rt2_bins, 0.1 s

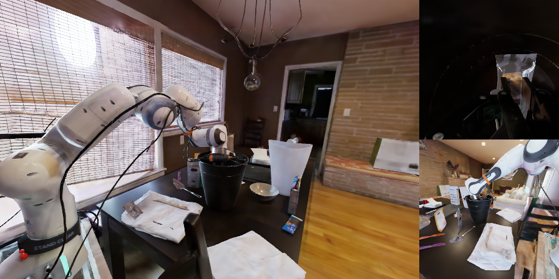R 649 -72 106, -24 -27 -93, -44 89 -14, 21. Camera 8 -625 549, 69 69 -20, 71 -70 3

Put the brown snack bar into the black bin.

0 128 128 125 128 128 128 255
